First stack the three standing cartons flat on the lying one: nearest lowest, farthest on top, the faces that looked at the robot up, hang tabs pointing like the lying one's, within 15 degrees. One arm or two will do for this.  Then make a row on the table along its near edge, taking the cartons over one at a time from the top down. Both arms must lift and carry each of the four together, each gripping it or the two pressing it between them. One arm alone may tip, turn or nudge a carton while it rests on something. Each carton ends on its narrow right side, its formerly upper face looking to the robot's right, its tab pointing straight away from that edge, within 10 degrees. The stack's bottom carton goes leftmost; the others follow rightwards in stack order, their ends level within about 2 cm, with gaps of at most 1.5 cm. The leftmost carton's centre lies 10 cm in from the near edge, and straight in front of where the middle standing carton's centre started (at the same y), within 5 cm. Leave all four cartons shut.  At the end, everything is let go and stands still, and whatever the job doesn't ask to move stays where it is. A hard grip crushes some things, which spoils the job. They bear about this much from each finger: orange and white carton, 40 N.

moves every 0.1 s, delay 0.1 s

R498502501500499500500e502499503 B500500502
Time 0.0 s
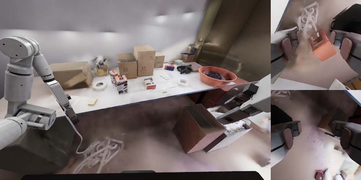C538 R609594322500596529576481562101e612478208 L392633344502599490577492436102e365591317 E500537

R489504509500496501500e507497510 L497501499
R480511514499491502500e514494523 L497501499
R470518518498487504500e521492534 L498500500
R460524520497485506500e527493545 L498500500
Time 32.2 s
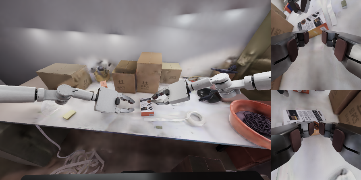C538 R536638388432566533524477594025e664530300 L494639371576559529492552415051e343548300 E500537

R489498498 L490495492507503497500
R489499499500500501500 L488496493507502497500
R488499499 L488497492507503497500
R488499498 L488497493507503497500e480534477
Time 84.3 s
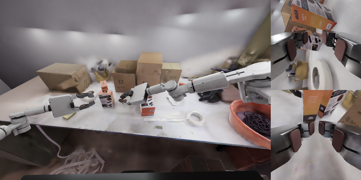C538 R468640393426557536528477593024e621546326 L407640394584520551497594467051e323599257 E500537

hold
R496501501 L504497499496497507500
R491502502 L508494498492495513500
R487502502 L511490497496497510500
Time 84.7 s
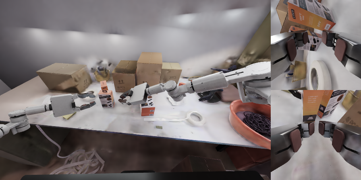C538 R467640394426557536528477593024e620546326 L410640394581528552493592461051e321596256 E500537

R486502502 L512492500498499506500
R490502501 L509498499498499504500
R491502501 L508501502502501498500
R490502502 L511503504505503493500
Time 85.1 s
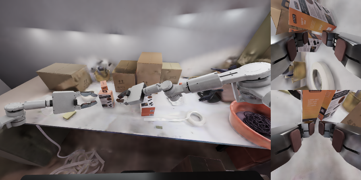C538 R462640395426556537528477593024e615547327 L413637394577536553486590459051e318590255 E500537

R489502501501500501500 L513507504504503492500
R492501501 L509506502502501494500
R495502500 L506505503503501494500
R496501500 L506505503504502493500
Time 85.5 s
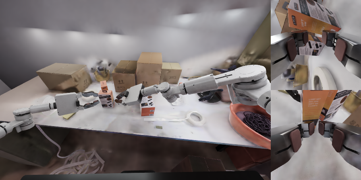C538 R459642395426556537529477593023e613549327 L417639395582525552494594465051e322597257 E500537

R493500500 L508504501502501496500
R491500501 L509502499
R493500500 L508500499
R494498499 L506500498
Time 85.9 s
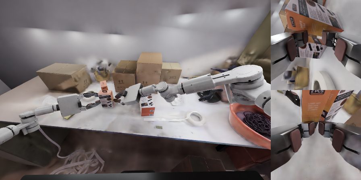C538 R456641396425555537528476593024e610549327 L421640396583519552498595468051e324602258 E500537

R494497499 L506498496
R494497498 L506498495
R497497499 L503498498
R499496499 L501496499
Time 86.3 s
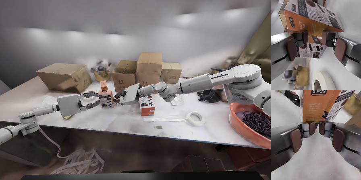C538 R455641396426556537529476593024e608548327 L421639396583520553497595468051e324601257 E500537

R499492499 L501492499
R499489500 L501490499
R499487500 L500488499
R499486499 L500488499
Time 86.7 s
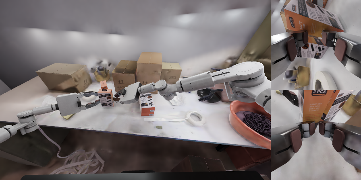C538 R455638397426556538529476593024e608546327 L421636396583520553498594467051e323600256 E500537

R499491499 L501493500
R500497500 L501498500
hold
hold
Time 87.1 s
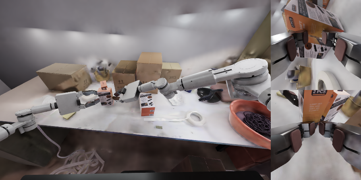C538 R455635397426556538529475593024e608543326 L421634396583520553498595468051e322599256 E500537

hold
R505497499 L507498498496500500500
R510495498 L512496497492500500500
R513494499499500499500 L513494497491501500500
R511495499e507489497 L512494498492501500500
R512494499 L513494498493501500500
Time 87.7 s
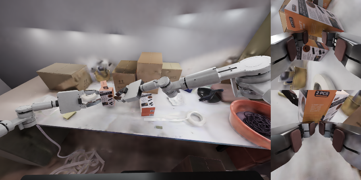C538 R459634396427557537529476593024e611540326 L425633395583525550499590457051e321595259 E500537

R513495498 L514495498492501500500
R513495499 L514495498492501500500
R511495499499499499500 L513495498493500500500
R512495499 L513495498493500500500
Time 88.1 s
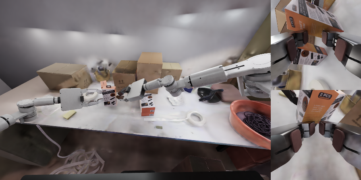C538 R464632395427557537528477593024e615538325 L430631394583531546499584446051e322591263 E500537

R513494500 L514494497492501500500
R513495499 L514494497492501500500
R511496499 L512494499494500500500
R512496499 L513495498493501500500
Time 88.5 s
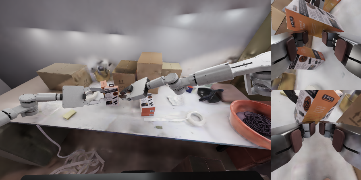C538 R469630395427558536528477593024e619535323 L436629393583535542499577437051e322588268 E500537

R513495498500499499500 L514495497492501499500
R513494499 L515494498492501499500
R513494500 L514496498492500500500
R510496499 L511496499495500500500
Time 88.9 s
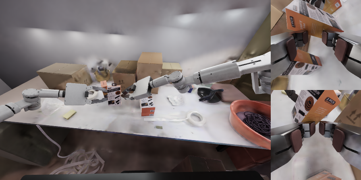C538 R475629395427559535527477594024e624533322 L441628393584539537500569427051e324585273 E500537

R510496499 L511496498494501499500
R512495498 L513495498492501499500
R513494499499499500500 L515494498492501500500
R512495499 L513495498493500500500
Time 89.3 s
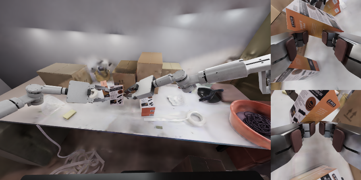C538 R479627394427559535526477594024e628531320 L446626392585542532500560420051e326582279 E500537

R512495500 L513495498493500499500
R512495498 L514495497492501499500
R513494498500500499500 L514495498492501499500
R512495499e506491494 L513495499493500499500
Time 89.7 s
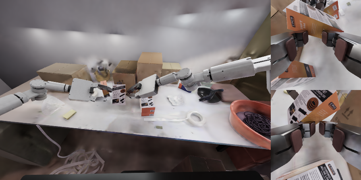C538 R485625394427559534525477594024e632529318 L451624391585545527501551414051e329579284 E500537

R511495499 L513495498493500499500
R512495499 L514495497492500499500
R513494499499499499500 L514495498492500499500
R512495499 L513495498493501499500
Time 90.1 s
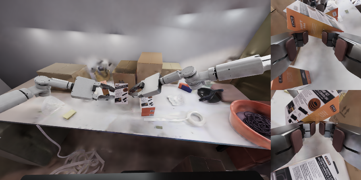C538 R490623393428560534525477594023e636527316 L457623390586546522502540408051e333577290 E500537

R512495499 L513495498492501498500
R513495498 L514496498492500498500
R513495499 L515496498492500499500e511491512
R512495499 L513496498492500499500e510491512
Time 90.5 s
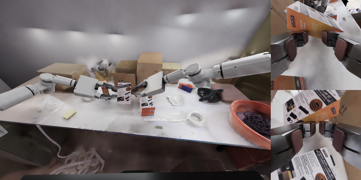C538 R495622393428561533524477594024e639524314 L462621390587546516503529404051e338575295 E500537

R511496499 L512497498493500499500
R512496498 L514497498493500499500
R513496498500500499500 L514496498492500499500
R513496499 L514496497492500499500
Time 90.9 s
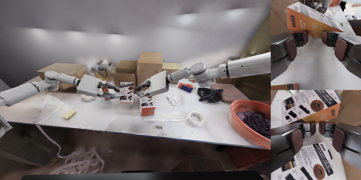C538 R501620393428561533524477594024e643523311 L467620389588546511503518402051e342573300 E500537

R510496499 L511498498494500499500
R511497499 L512498498494500499500
R512497498 L513498498493500498500
R513497499500500499500 L514498498493500498500
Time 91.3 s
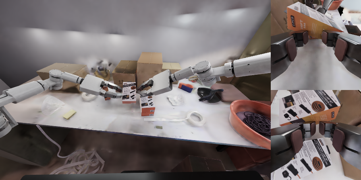C538 R506619392429562533524477594024e646522309 L472619388589545507504507400051e347572304 E500537

R513497499 L515499498493500499500
R510498499 L511499498494500499500
R510499499 L511499498495499499500
R512499498 L514499497494499499500
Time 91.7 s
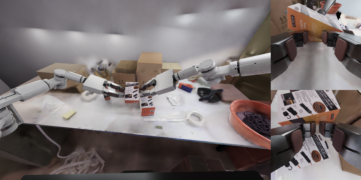C538 R511618392429562533524477594024e649520306 L478618388590544503504498400051e352572308 E500537

R514499498499499499500 L515500496494500499500
R514499498 L515500498494500499500
R513498499 L514500498493500499500
R508499499 L509501498496500499500
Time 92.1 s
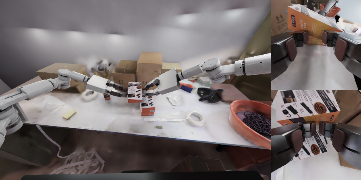C538 R517618391429563532522477595023e652520304 L483617387591542500505489401051e356572310 E500537

R509501499 L510502498497500499500
R512502499 L512502498495499499500
R513501499500500499500 L514502498495499499500
R513501498 L514502497495500499500
